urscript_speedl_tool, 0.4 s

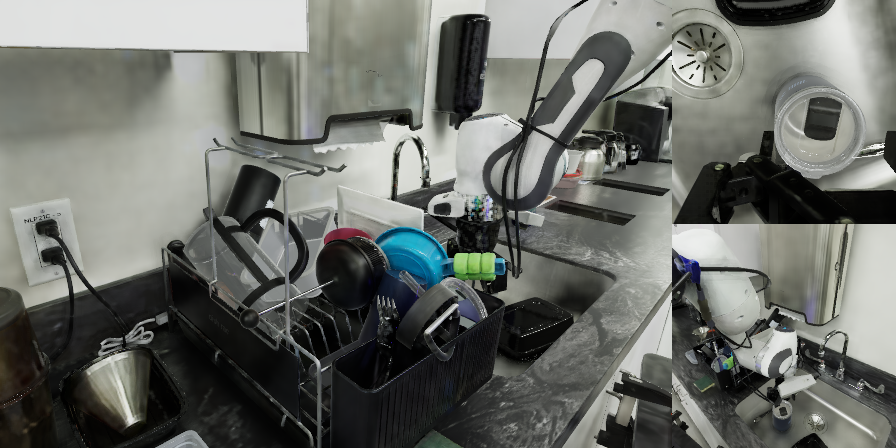R 268 431 777, 5 100 -1, 37 -3 -93, 81. Camera 594, 0 34 94, 100 0 0

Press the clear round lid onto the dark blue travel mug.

speedl(in_tool([0.048, 0.027, -0.072, 0.00, -0.01, 0.00]), a=5)
rq_move(1)
